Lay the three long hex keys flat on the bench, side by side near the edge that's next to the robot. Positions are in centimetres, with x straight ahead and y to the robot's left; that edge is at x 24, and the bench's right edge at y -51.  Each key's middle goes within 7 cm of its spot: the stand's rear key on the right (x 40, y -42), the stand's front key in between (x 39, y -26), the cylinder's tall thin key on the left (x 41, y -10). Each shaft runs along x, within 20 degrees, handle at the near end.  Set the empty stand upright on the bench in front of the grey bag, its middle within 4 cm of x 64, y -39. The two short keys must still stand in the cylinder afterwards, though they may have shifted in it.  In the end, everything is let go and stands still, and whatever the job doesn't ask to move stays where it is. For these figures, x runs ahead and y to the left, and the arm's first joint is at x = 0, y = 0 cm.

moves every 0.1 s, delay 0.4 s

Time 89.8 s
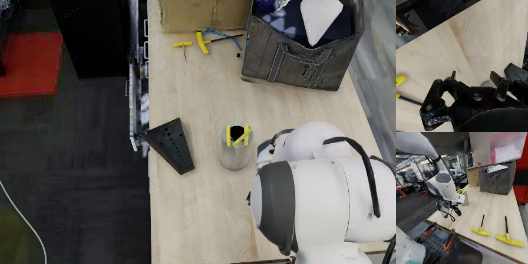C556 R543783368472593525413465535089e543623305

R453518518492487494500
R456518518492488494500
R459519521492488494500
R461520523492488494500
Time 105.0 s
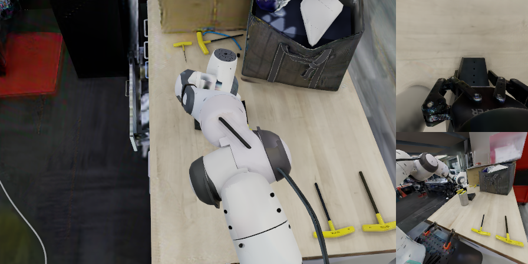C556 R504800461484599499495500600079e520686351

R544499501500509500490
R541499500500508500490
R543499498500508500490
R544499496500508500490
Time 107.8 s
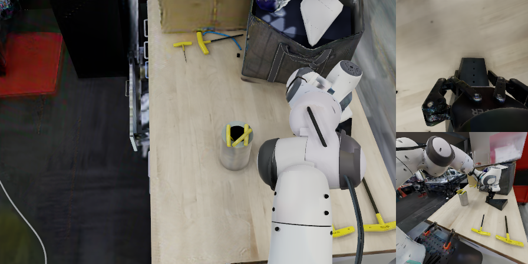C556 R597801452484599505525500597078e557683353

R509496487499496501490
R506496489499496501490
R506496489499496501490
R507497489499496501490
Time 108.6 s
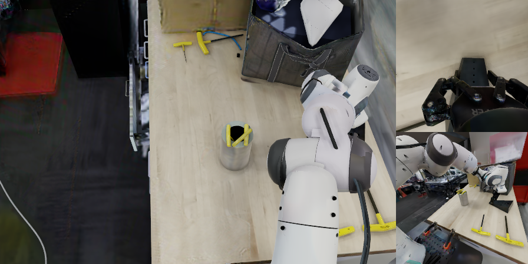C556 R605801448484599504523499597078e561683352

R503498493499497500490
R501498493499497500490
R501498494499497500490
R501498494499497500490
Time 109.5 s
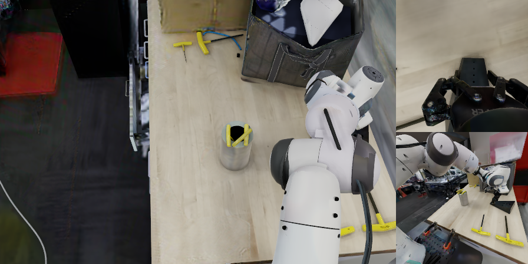C556 R608801446484599504522500598077e563683352

R497498498
R497498499
R498498499
R499499500
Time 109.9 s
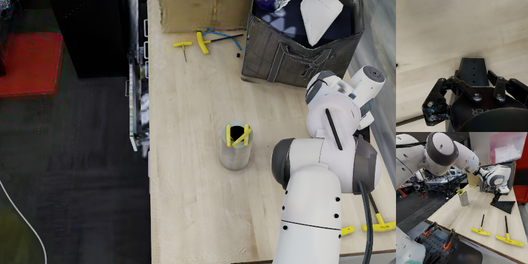C556 R609801446484599503520500598077e563683351

hold
hold
hold
hold
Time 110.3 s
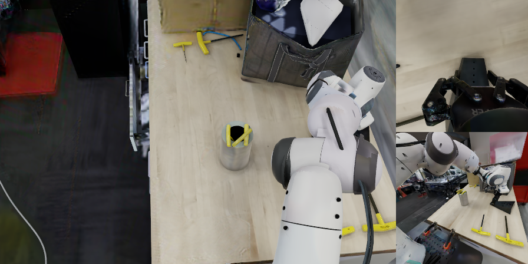C556 R608801445483599503520501598077e563682351

R500498501501500500514
R500497501501500500511
R500481501500500500511
R499466501500500500505
R489454495497497498500
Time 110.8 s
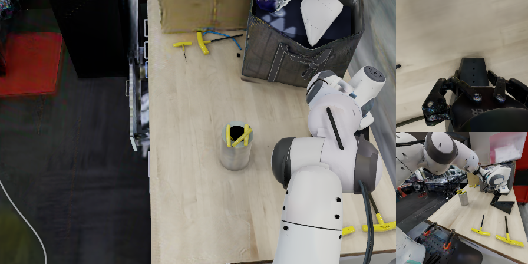C556 R608801445483599503520501598077e563681351

R479447489495495496500
R462450481491492492500
R449455476488490490500
R441460472486488488500
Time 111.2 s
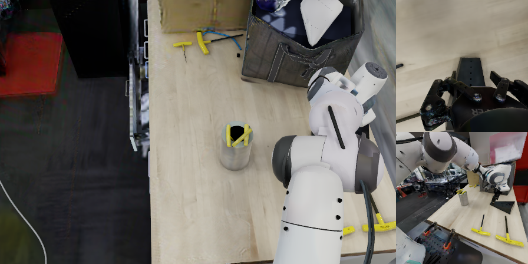C556 R608793446483599504519500598088e561677350

R439463470485488487500
R442464469486488487500
R445464470486488487500
R453468473488489488500
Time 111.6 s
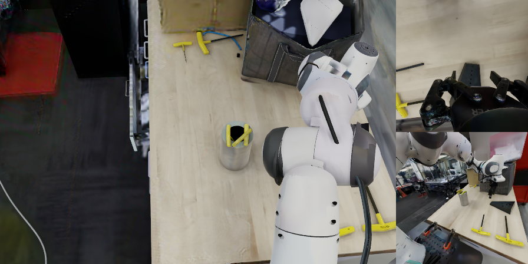C556 R598779443489599495509506599088e554666348

R460472477489491489500
R465475480491492489500
R468478482491492490500
R467478483491492490500
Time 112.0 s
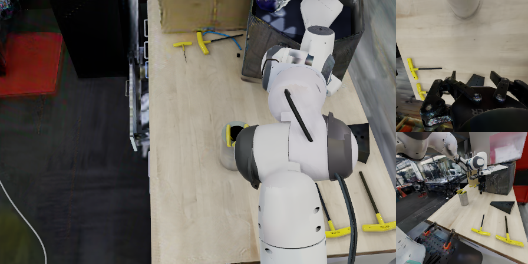C556 R576767435505597478493522597088e539656343

R466479484491492490500
R464479486492492489500
R463479487492492489500
R463479488492492489500
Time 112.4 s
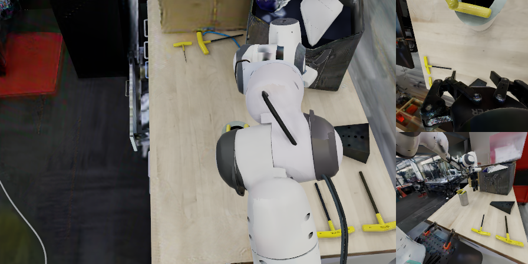C556 R564760429517594470484533593088e531652339

R462479489492491489500
R462479491492491489500
R461480492492491489500
R459481493492491490500
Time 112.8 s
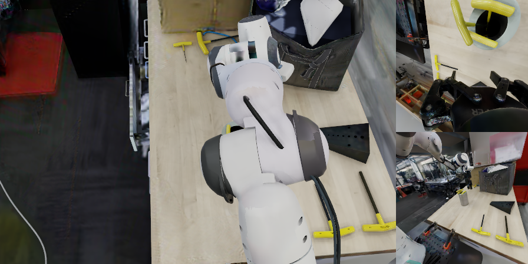C556 R553754424527589464478542588088e525650337

R458482494492491490500
R461484496493491490500
R471490501495493491500
R475494503496494492500
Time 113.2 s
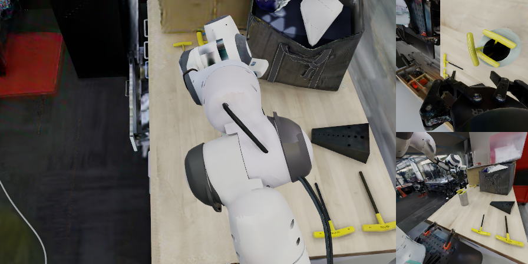C556 R540747417540581458473554579088e517649334

R479497504497495493500
R481498505497496493500
R482499506497496494500
R483499507498497494500
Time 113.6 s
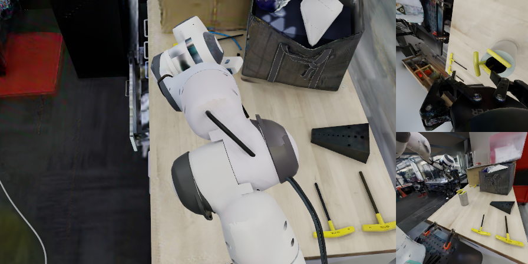C556 R529742413549575457469562572088e512650332

R485500507498497495500
R486501508498497496500
R487501508498497496500
R487501508498497496500
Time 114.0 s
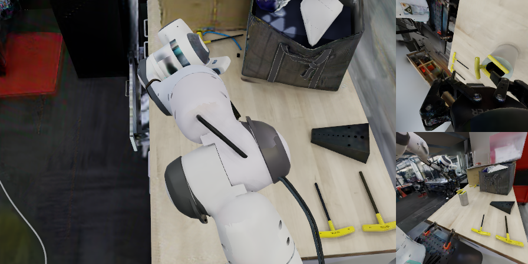C556 R525740412554572456469565569088e510651332

R487501507498497496500
R490503508499497497500
R492504509499498498500
R494504510
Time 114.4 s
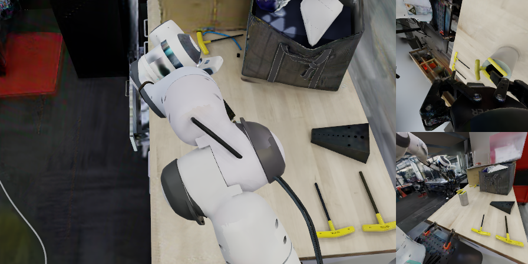C556 R522739411557569455470568567088e508653332

R495504510
R495505510
R496505510
R496505510
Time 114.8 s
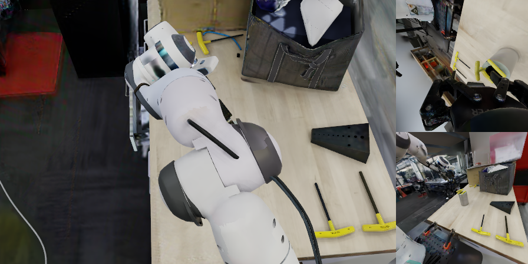C556 R521738410558568455470569566088e507654332

R497503509
R497500507
R498497505
R499497502
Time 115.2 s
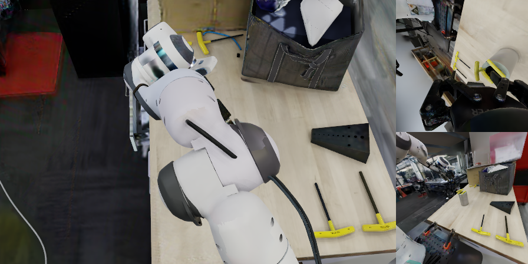C556 R520739411559567455470570565088e506656333

R499497500
R499499498
R499501497
R498501497
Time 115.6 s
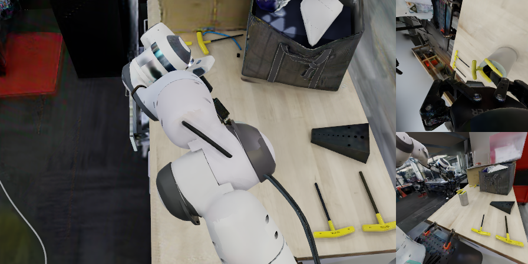C556 R520740413560566456470570565088e505658334

R498501497
R498501497
R499501497
R500500497
R500500498
R500500498
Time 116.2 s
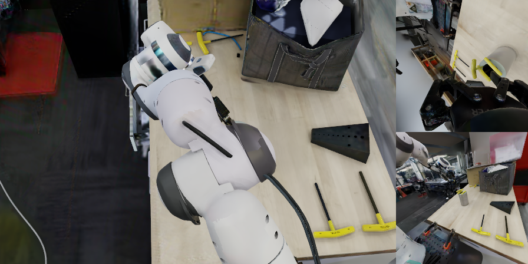C556 R520739413560567456470570565088e506658334

R505507495501500500460
R509514493501500500460
R513520492501499500460
R514523492502499501461
R514522493503499501471
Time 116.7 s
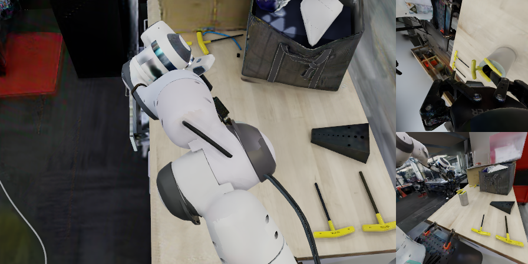C556 R519740413560567455470570565086e506658334

R513519494503499500482
R511515495503499500492
R507510498504499500500
R506508499504499500500
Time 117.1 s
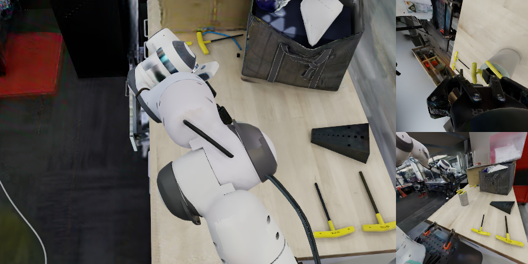C556 R523745410559566454470571564049e506657334

R506507500504499500500
R506507500504499499500
R506508500504499499500
R506508500504499499500
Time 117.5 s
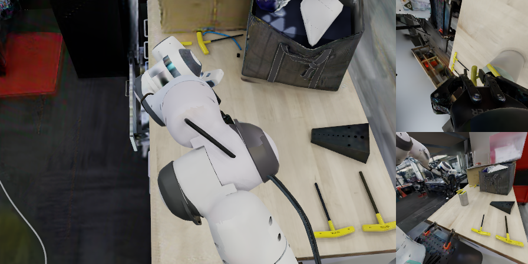C556 R526750408559567454469571563036e506656333

R506507501504499499500
R505505502504499499500
R504502503504499499500
R503501504504499499500
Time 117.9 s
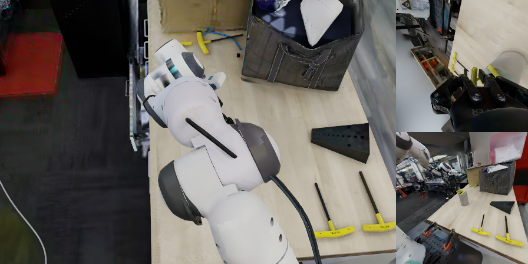C556 R527752407558567454468571563036e507655333

R502500504504499499500
R502500505504499499500
R502500505504499499500
R502500503504499498500
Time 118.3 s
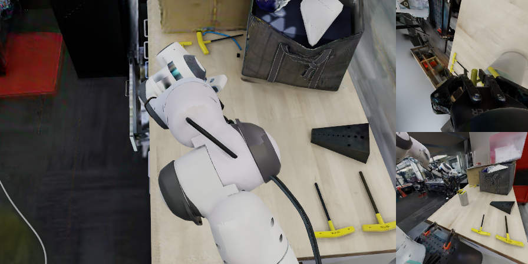C556 R527753406558567454468571563036e507655333

R503499502503499498500
R502499501
hold
hold
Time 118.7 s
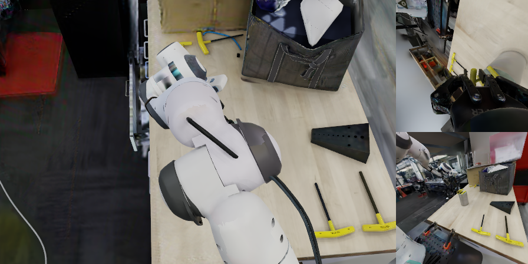C556 R527753407558568455468570564036e507654332

hold
hold
hold
hold
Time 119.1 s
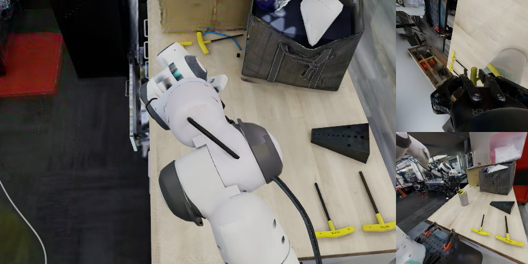C556 R528753407559568457469569566036e507653332

hold
R500500500500500500464
R500500500500500500464
R500500500500500500467
R500501500500500500477
R500500500499500500484
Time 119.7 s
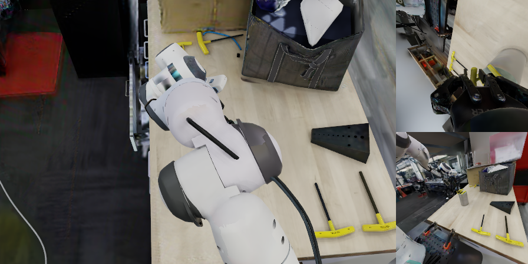C556 R528753407560568457469569566034e507653331

R500500500500500500484
R500500500500500500484
hold
hold
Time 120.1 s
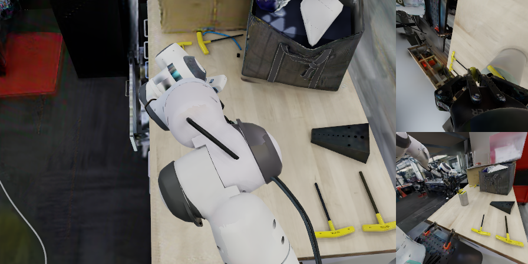C556 R528753407560568457469569565017e507653331

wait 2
R502491497
R503481494
R506461486
R508443478
R510429471
R510423466
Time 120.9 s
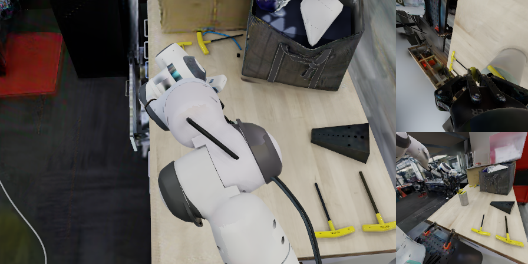C556 R528753407560568458469569566017e507652331

R511423464
R512426464
R512428464497500501490
R513430465497500501490
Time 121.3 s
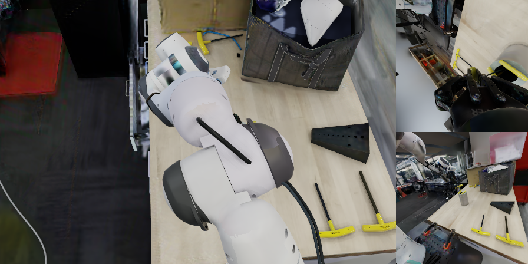C556 R531736404560568459469568567017e512643324

R509451473497499501490
R506472481497499501490
R504489488496499501490
R503498492495499500490
